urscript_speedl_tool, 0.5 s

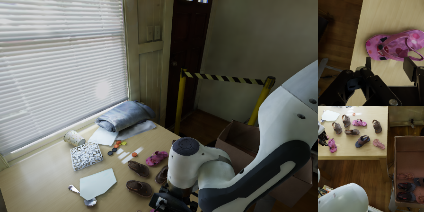R 84 642 295, 1 100 0, -89 1 46, 55. Camera 754, 2 52 85, 100 -3 0

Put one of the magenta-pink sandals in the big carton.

speedl(in_tool([0.000, 0.001, 0.077, 0.00, 0.00, 0.00]), a=5)
rq_move(98)
